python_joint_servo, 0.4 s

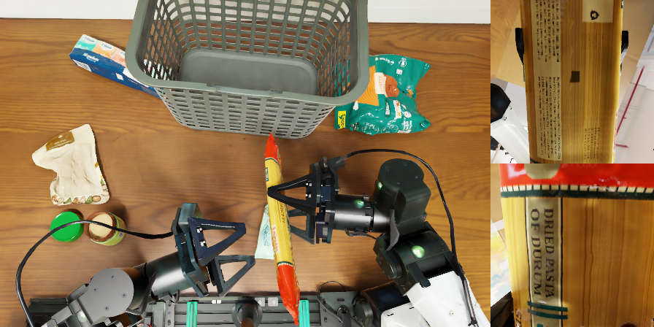R joints 16 47 28 -7 -65 86, 174 -44 241, 12 97 -20, -35 -14 -93, 79. L joints -56 18 10 11 18 -113, 109 13 258, 32 -95 5, 33 17 93, 107. Camera 61 29 788, 33 -4 -94, -2 -100 3
right.servo_j([0.273, 0.821, 0.492, -0.130, -1.135, 1.501])
right.gripper.move(0.079)
left.servo_j([-0.974, 0.322, 0.182, 0.189, 0.307, -1.978])
left.gripper.move(0.107)

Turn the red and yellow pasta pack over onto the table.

right.servo_j([0.273, 0.821, 0.491, -0.128, -1.135, 1.501])
right.gripper.move(0.038)
left.servo_j([-1.049, 0.607, 0.207, 0.432, 0.222, -1.975])
left.gripper.move(0.108)
